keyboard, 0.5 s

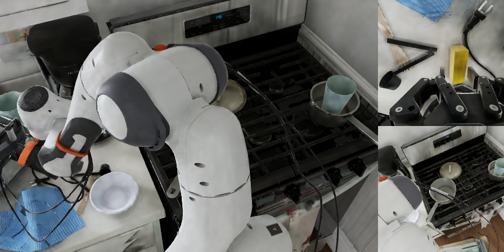R -384 916 671, -11 97 23, -91 -19 37, 45. Camera 969, -1 76 66, 100 1 0

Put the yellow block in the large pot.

> a2 f12 w3
